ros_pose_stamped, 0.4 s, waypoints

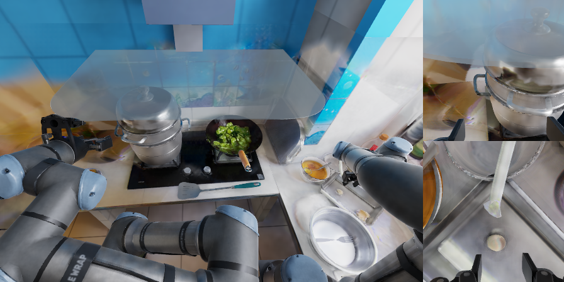R 381 -731 304, 5 -1 -100, -16 -99 0, 47. L 374 365 641, 84 0 -54, -1 -100 -2, 88. Camera -73 -4 1109, 68 -4 -73, -3 -100 3
right_pose: {position: {x: 0.3810, y: -0.7313, z: 0.3045}, orientation: {x: 0.996, y: -0.080, z: 0.025, w: 0.002}}
right_gripper: {position: 0.0472}
left_pose: {position: {x: 0.3744, y: 0.3649, z: 0.6412}, orientation: {x: -0.877, y: 0.006, z: -0.481, w: 0.005}}
left_gripper: {position: 0.0876}

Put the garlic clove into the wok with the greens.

right_pose: {position: {x: 0.3801, y: -0.7264, z: 0.2301}, orientation: {x: 0.996, y: -0.080, z: 0.026, w: 0.002}}
right_gripper: {position: 0.0476}
